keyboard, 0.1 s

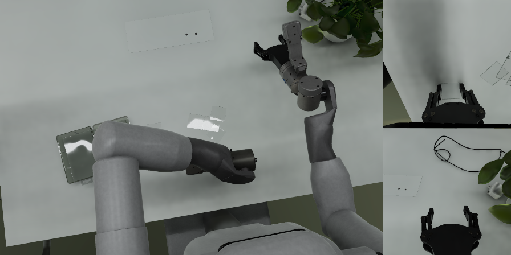R 240 1017 397, -25 58 77, 95 2 30, 72. L 118 1111 24, 0 100 0, -12 0 99, 43. Camera 1131, 0 99 13, 100 0 0

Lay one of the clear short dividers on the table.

L> r1 x6
